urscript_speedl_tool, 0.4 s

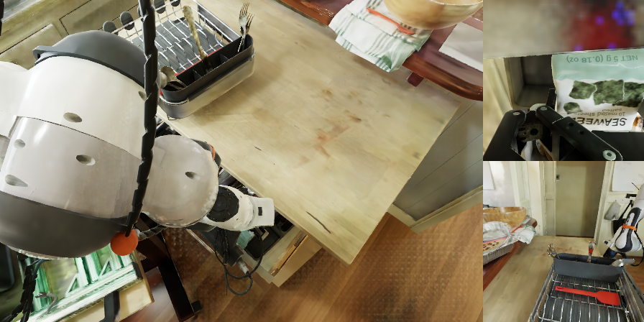R 29 890 262, 19 96 19, -70 0 71, 79. Camera 778, 1 89 46, 100 -1 0

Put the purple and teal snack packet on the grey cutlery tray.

speedl(in_tool([0.000, -0.002, 0.001, 0.00, 0.00, 0.00]), a=5)
rq_move(19)
